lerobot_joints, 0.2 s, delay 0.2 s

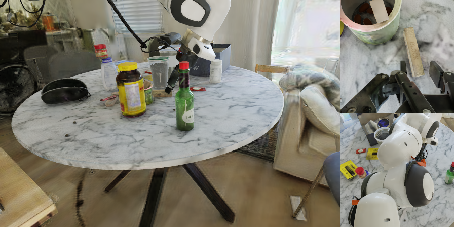R joints -12 66 -25 -55 41 90 29, 642 -211 33, -20 47 -86, 93 36 -2, 40. Camera 85 -659 280, 70 56 -44, 61 -79 -5
{"j1.pos": -12.3, "j2.pos": 66.0, "j3.pos": -25.5, "j4.pos": -55.1, "j5.pos": 41.3, "j6.pos": 89.7, "j7.pos": 29.3, "grip.pos": 45}

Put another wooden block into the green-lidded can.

{"j1.pos": -11.6, "j2.pos": 65.8, "j3.pos": -25.4, "j4.pos": -57.3, "j5.pos": 41.6, "j6.pos": 92.6, "j7.pos": 27.7, "grip.pos": 45}
